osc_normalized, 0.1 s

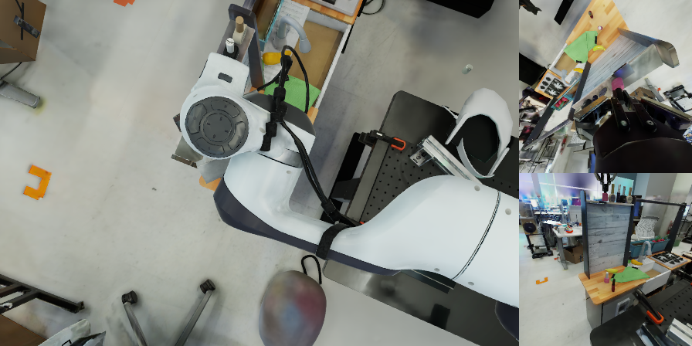R 749 50 528, 27 -19 -94, 63 78 2, 16. Camera 584 162 1259, 2 -5 -100, -91 -42 0

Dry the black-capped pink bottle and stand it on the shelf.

[0.000, 0.000, 0.000, 0.000, 0.000, 0.000, 1.00]
